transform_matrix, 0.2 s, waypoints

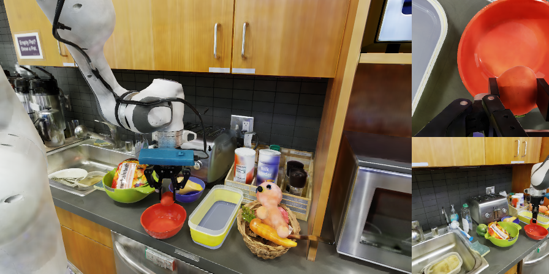R 359 26 112, -4 1 -100, -55 83 3, 37. Camera -78 -382 502, 80 51 -32, 54 -84 2
matrix: -0.834 -0.550 -0.042 0.359 -0.551 0.835 0.007 0.026 0.031 0.028 -0.999 0.112; gripper: 0.037

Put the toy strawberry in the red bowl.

matrix: -0.808 -0.589 -0.004 0.341 -0.589 0.808 0.000 0.027 0.003 0.002 -1.000 0.116; gripper: 0.000
